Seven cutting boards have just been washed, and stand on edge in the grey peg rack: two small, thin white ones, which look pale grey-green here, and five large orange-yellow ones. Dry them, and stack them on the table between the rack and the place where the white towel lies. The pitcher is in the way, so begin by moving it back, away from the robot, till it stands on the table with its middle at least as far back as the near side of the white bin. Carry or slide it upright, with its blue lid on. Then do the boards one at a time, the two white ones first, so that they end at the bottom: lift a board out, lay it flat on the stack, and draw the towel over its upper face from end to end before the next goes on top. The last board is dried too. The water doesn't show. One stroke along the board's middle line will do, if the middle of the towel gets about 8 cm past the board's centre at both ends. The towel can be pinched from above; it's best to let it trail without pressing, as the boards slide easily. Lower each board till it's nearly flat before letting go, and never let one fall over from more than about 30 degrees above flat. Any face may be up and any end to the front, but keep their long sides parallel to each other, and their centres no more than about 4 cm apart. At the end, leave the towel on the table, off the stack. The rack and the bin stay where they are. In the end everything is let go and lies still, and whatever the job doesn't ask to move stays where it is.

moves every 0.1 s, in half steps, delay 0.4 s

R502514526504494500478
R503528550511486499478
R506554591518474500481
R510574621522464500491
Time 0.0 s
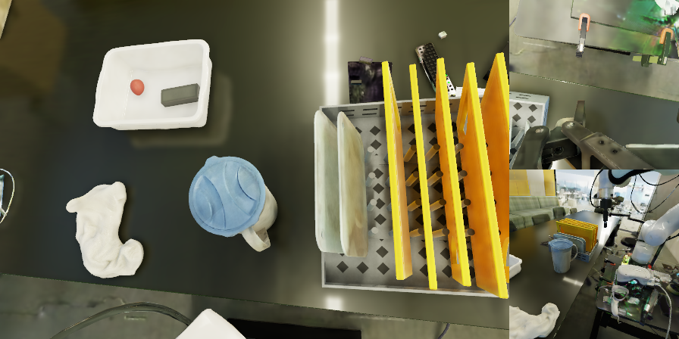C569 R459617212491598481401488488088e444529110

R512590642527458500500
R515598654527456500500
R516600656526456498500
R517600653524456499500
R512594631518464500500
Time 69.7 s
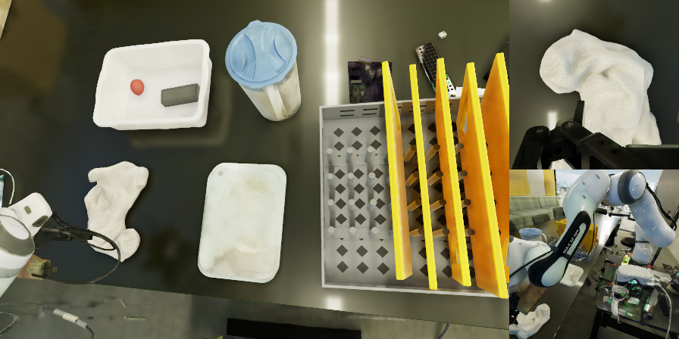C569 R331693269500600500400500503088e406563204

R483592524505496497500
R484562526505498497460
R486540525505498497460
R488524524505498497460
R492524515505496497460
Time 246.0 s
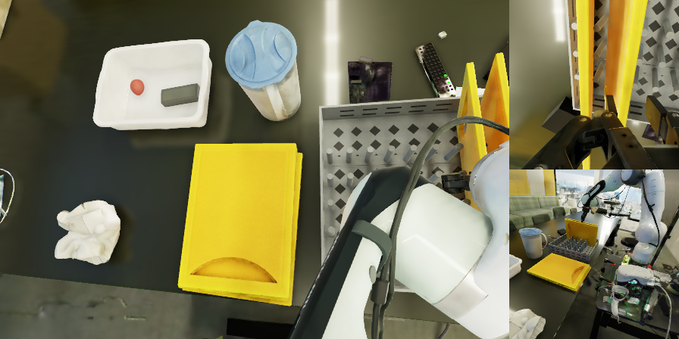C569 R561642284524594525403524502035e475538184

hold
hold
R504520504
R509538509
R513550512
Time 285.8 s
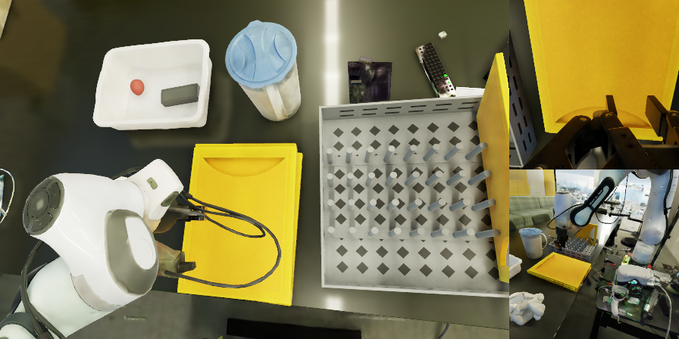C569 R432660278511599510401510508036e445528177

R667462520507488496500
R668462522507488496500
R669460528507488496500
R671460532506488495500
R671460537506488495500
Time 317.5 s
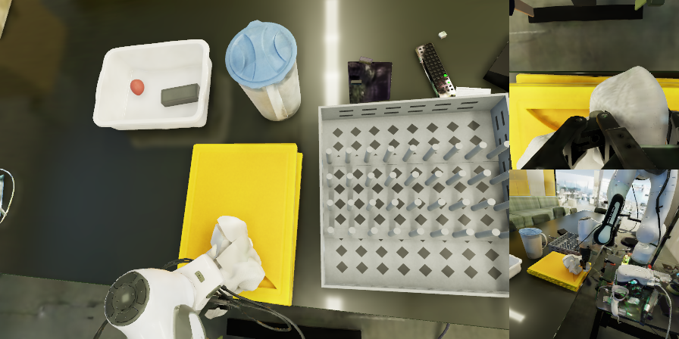C569 R430689231500599489400501508041e451528177

hold
R485474510503500501490
R471446519507498501490
R442410536513496500490
R424384545516492496490
R397388553514492493490
R377400558511490490490
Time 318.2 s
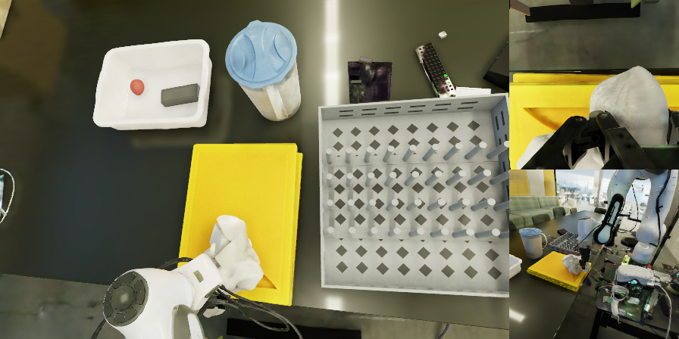C569 R428688232498599490401499510041e449528176

R354438561505492493490
R339472564
R330502568
R323524572491504505490
R322538577488504506490
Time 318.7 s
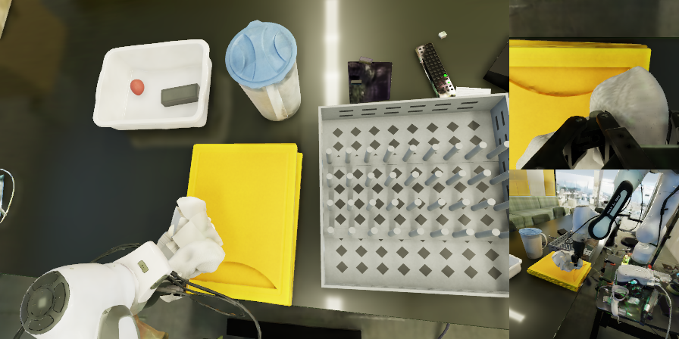C569 R409670243498600501400498507041e438524165

R323546581487504505490
R325560580487504500490e457612668
R327572579487504497490e429624652
R344608568491502496490
R357638559492502493490
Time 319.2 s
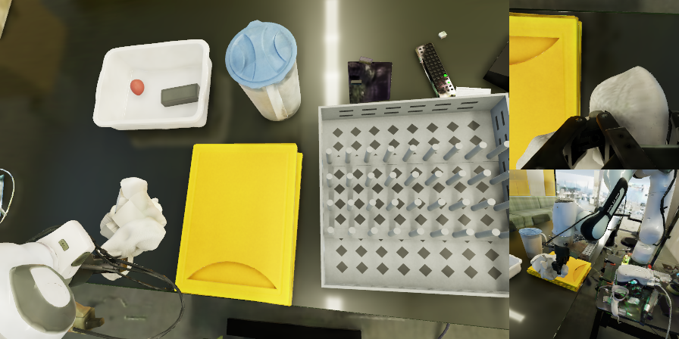C569 R378666254499600506400499505041e439530179

R394670543494502492490
R423690530494502492490
R455678523496502493490
R474658520499502494490
R486630521
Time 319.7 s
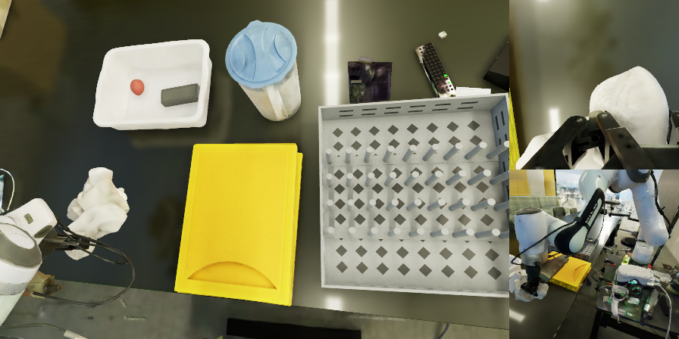C569 R347676264496600502400496506041e430547201

R494610519
R495578516504498496540
R498552514504498496540
R499534512504498496540
R501524511504498496539e476514497
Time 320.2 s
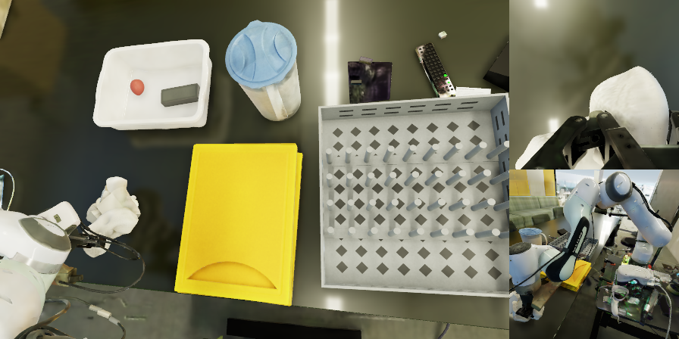C569 R339702265497600498400497507041e420566213

R502524508504498494529e476512497
R504524504504498494520
R501520502502498495511
R500516500
R501510502
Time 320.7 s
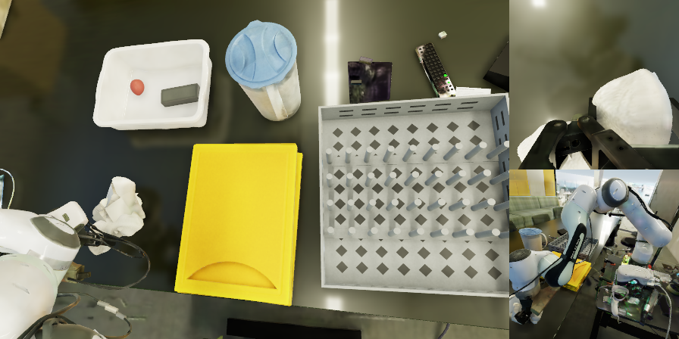C569 R338707267497600499400497507072e418571215

R501506502
hold
hold
hold
hold
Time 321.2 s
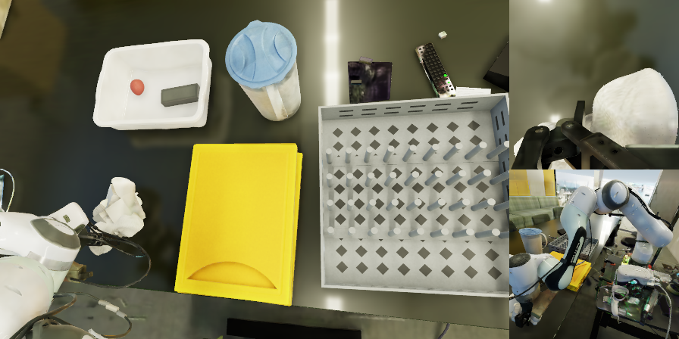C569 R339710267500600500400500506088e415573214

R501498497
R501498497
hold
hold
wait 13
R504498498
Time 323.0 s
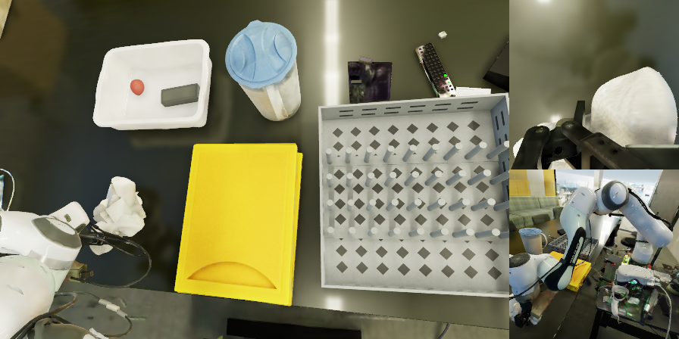C569 R339711267500600500400500506088e415573214

R504498498
R504498498
R504500498
R504500498
hold
R501470497
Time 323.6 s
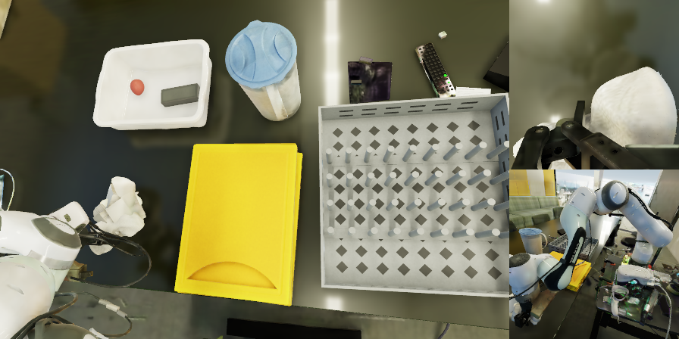C569 R338710267499600500400499507088e415573214

R502442499
R502394499
R506358499
R509330495
R513316491
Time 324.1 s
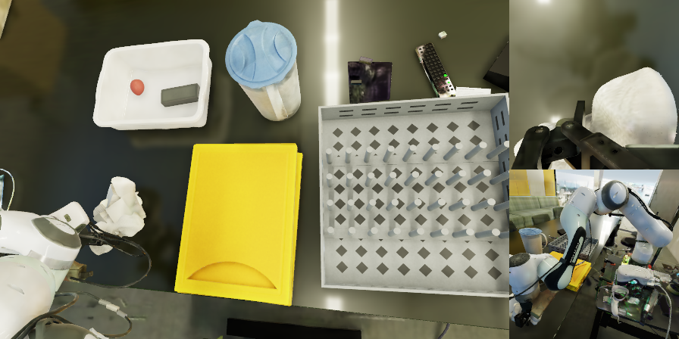C569 R338710267499600500400499507088e416572214

R514322484
R515330481
R515364481e517416431
R514394484e510434441
R512438489
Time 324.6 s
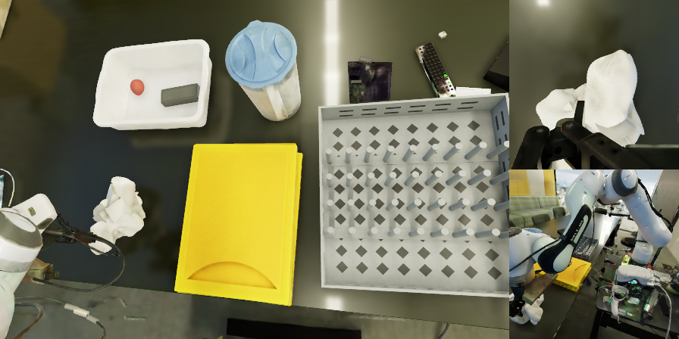C569 R337684268499600499400499508088e421559208

R509470495
R506492499
R504502503
R502502504
R501500506
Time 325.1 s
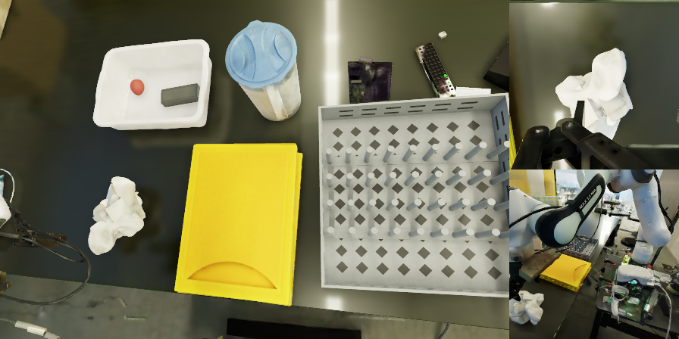C569 R338661265500600500400500508088e424545198

R500498509
R500498509
R497498508
R496498506
R494498505
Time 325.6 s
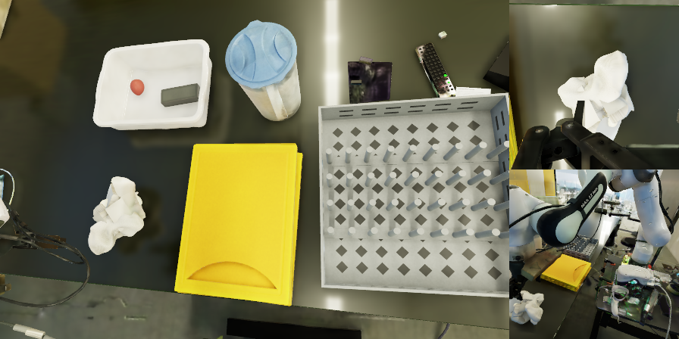C569 R339660264500600499400500507088e424544197

R493498504
R493498504
R495500503
R496500502
hold
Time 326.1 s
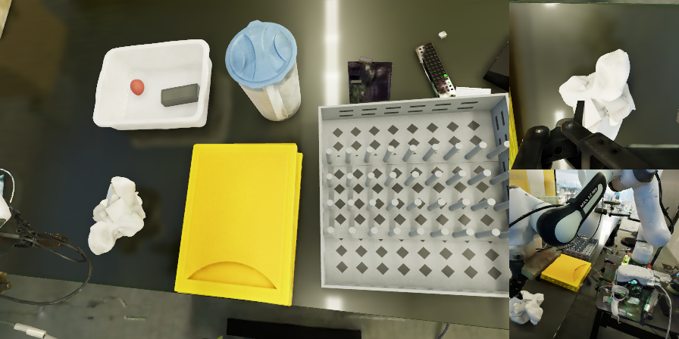C569 R339660264500600499400500506088e424544197

hold
hold
hold
hold
hold
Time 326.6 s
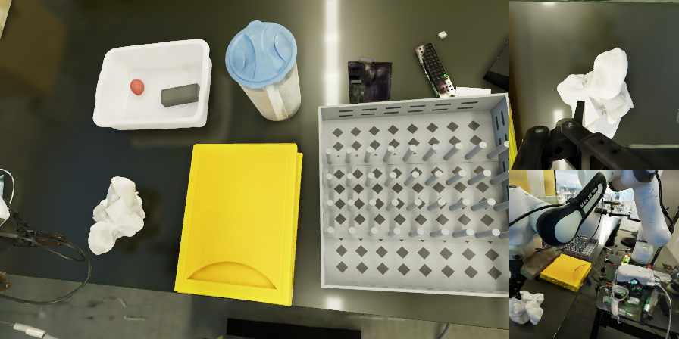C569 R339660265500600500400500506088e424544197

hold
hold
hold
hold
hold
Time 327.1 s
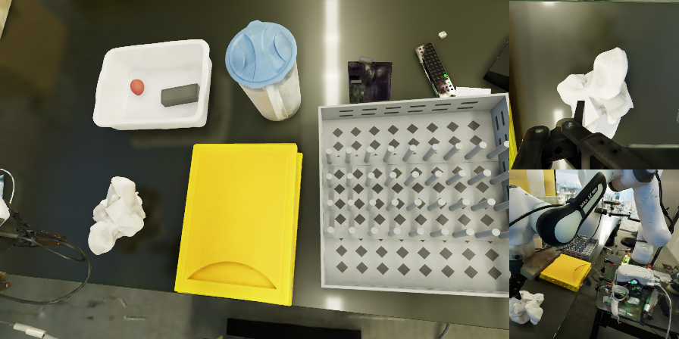C569 R339660265500600500400500506088e424544197

hold
hold
hold
hold
hold
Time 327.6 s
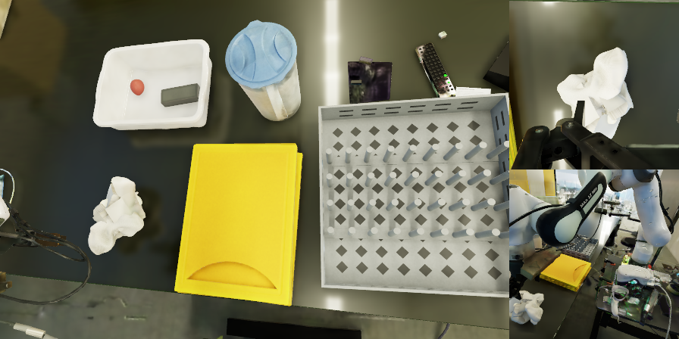C569 R339660265500600500400500506088e424544197

done
